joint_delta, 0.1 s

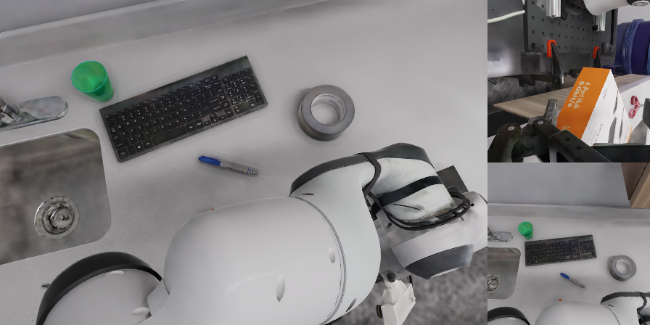R joints 8 39 -73 -125 36 75 -98, 211 -231 62, -15 79 -59, -3 59 81, 82. Camera 294 -150 758, 25 -7 -97, -26 -97 0

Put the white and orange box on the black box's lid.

R495605450492536381426501
